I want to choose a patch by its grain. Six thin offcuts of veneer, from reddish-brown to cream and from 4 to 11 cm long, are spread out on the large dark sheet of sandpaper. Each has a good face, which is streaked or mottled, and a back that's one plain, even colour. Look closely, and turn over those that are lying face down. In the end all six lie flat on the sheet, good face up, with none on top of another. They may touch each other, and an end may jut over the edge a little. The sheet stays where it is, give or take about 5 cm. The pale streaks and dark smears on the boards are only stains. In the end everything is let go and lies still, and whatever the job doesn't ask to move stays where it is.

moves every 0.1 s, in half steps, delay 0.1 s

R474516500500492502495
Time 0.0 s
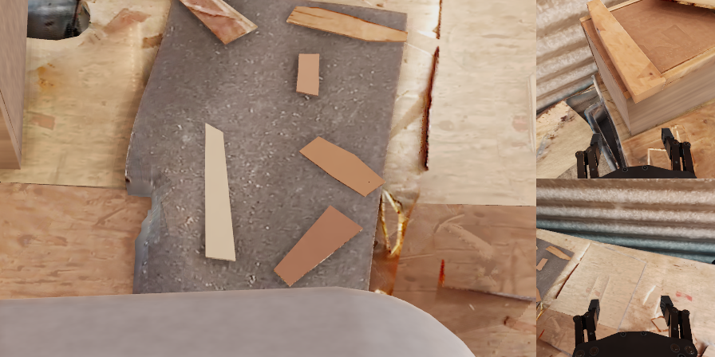C559 R577663377476558577596502529072e618650255 L386666373529559576594499465072e382662254

R448534502500484504495
R464530499498490502494e514470499
R466528499500492500494e514468503
R452538500502486500494
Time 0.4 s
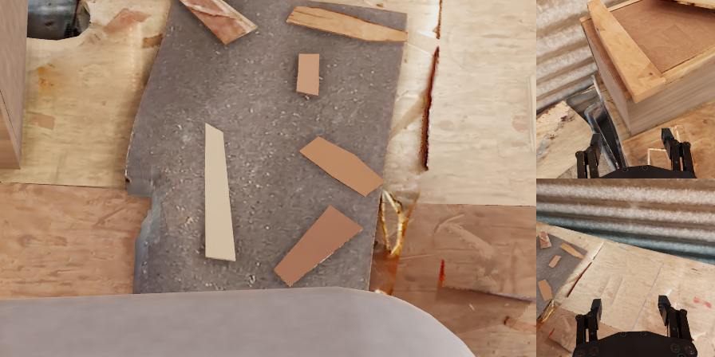C559 R569667378469557576593503536066e620647255 L386666373529559576594499465072e382662254

R452540496498486502494
R456534499498490502494
R446536502502488502494
R446536502502488502494
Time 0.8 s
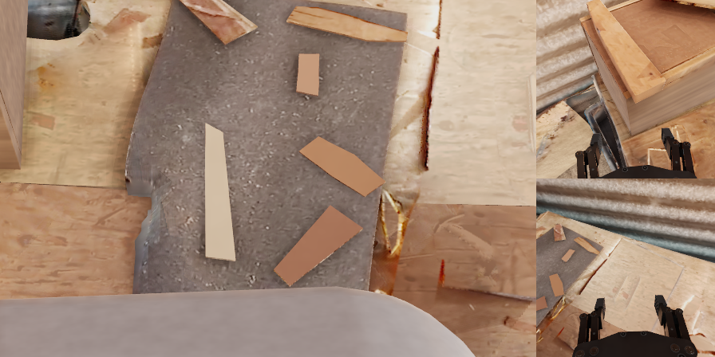C559 R559674378462556573590504544058e620645257 L386666373529559576594499465072e382662254

R446538502500488504494
R442538502500488504494
R442538500500488504494
R440536502502488504494
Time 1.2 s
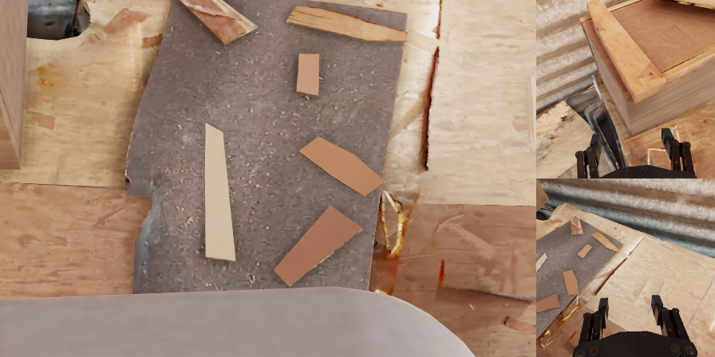C559 R548683378454555570585505552051e618650262 L386666373529559576594499465072e382662254

R440538502502488504494
R440536500502488504494
R440536502502488504494
R438538503502486506494
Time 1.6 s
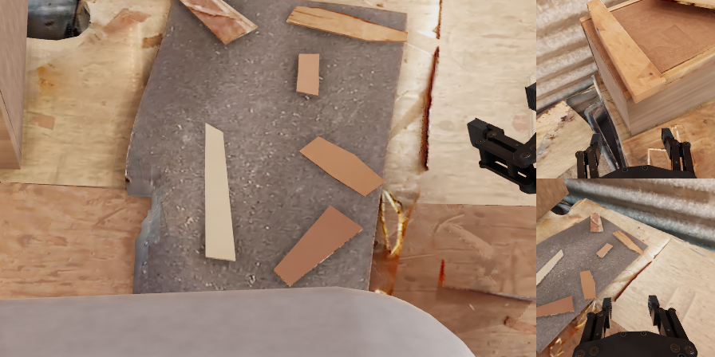C559 R536690378447553567580505559043e614656266 L386666373529559576594499465072e382662254

R444534502500488506494
R446532502500490504500
R448526502502488504500
R454524499502490504500
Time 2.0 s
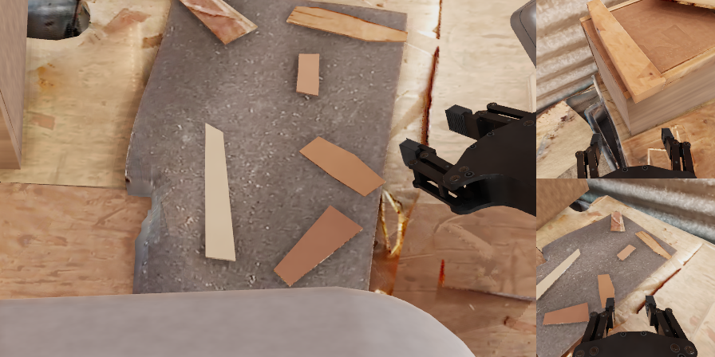C559 R525697378440550562575507566037e609662270 L386666373529559576594499465072e382662254

R470516502502494502500
R474514500500494502500
R478510502502494502500
R478510502502494502500
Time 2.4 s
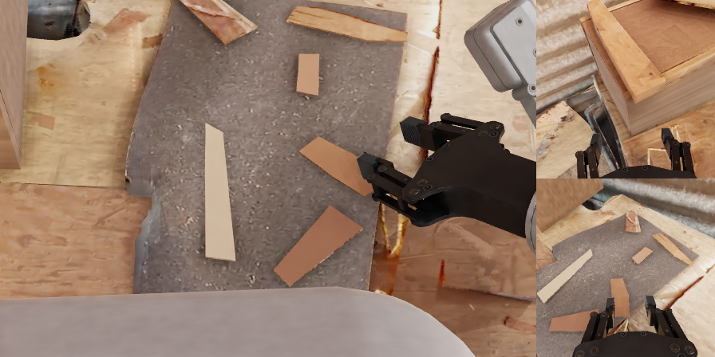C559 R518701378436549560571507570037e606665272 L386666373529559576594499465072e382662254

R482508501
R486506501500496502500
R486506501
R486508503502496500500
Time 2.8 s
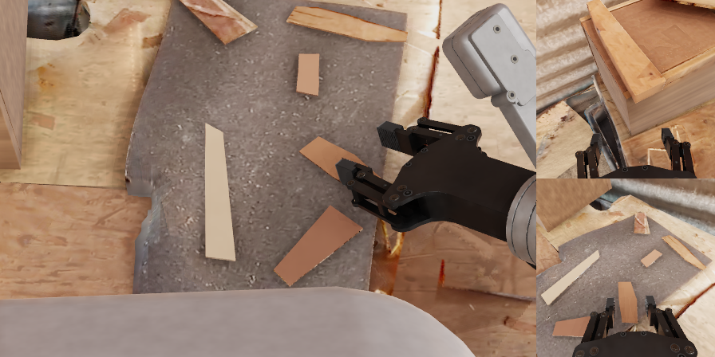C559 R515702379434548558569507572037e605666274 L386666373529559576594499465072e382662254

R484506501
R492504501
R496502500
hold
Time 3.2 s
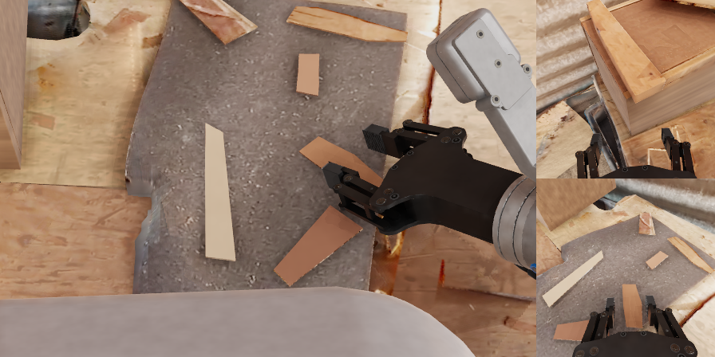C559 R513703379433547557567507574037e604667275 L386666373529559576594499465072e382662254

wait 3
R502504502498498502500
R504510502
R506514502498498502500
R504512498
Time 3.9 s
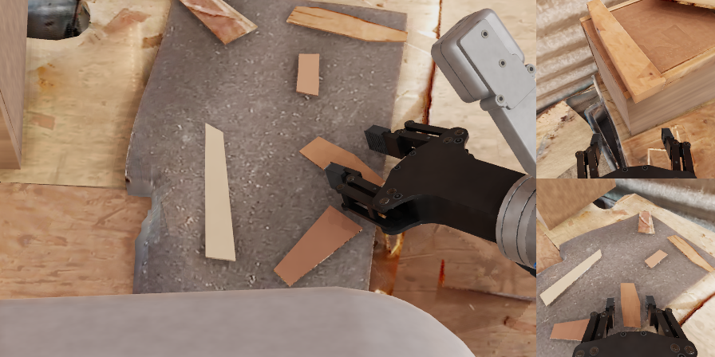C559 R513705379432547556567508574037e604667275 L386666373529559576594499465072e382662254

R502512500
R500514498
R500510498
R500510496
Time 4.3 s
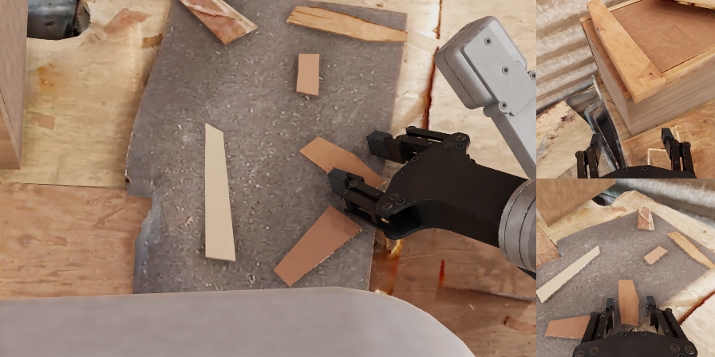C559 R514707379431547556566508574037e603667275 L386666373529559576594499465072e382662254

R498510496
R498514496
R500514498
R500516496
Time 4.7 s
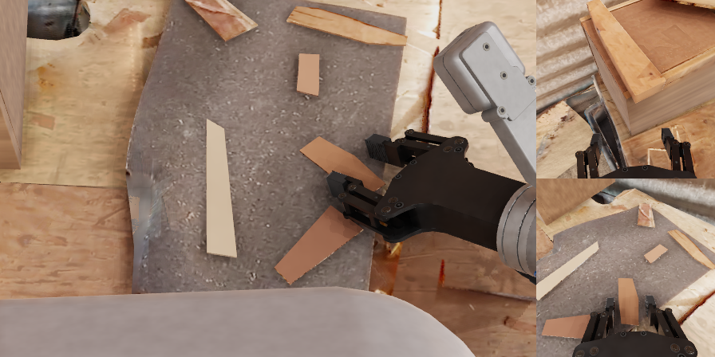C559 R514708379431546556566508574037e603667275 L386666373529559576594499465072e382662254

R502518496
R500500500500500500500
hold
hold
